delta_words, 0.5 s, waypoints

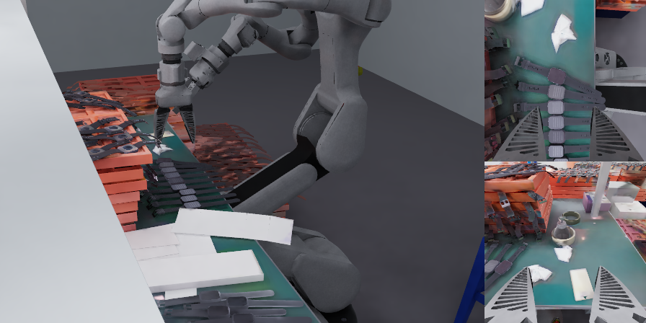R -233 690 2156, -71 66 -26, -35 0 94, 119. L -196 719 1894, 0 100 1, 95 -1 32, 94. Base. Camera 813, 0 38 92, 100 0 0

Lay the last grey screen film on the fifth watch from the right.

R left 1 up 1 tipaway 0 L right 8 up 7 near 8 ccw 2 open 1 B500500500
